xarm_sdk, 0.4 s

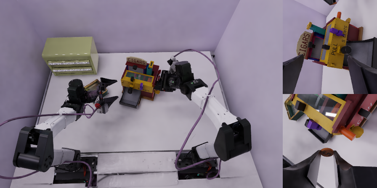R 337 -120 195, 56 55 -62, 24 -83 -51, 25. L 313 97 213, 19 -98 -10, -51 -1 -86, 86. Camera -156 -6 958, 51 -3 -86, -4 -100 1
right.set_servo_cartesian([336.8, -119.8, 194.9, -140.5, -36.4, -10.0])
right.set_gripper_position(248)
left.set_servo_cartesian([312.8, 96.9, 212.6, -96.7, -29.8, -165.4])
left.set_gripper_position(847)

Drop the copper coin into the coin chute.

right.set_servo_cartesian([379.8, -110.5, 276.0, -127.3, -58.8, -5.9])
right.set_gripper_position(0)
left.set_servo_cartesian([312.9, 97.1, 212.5, -96.7, -30.0, -165.4])
left.set_gripper_position(850)
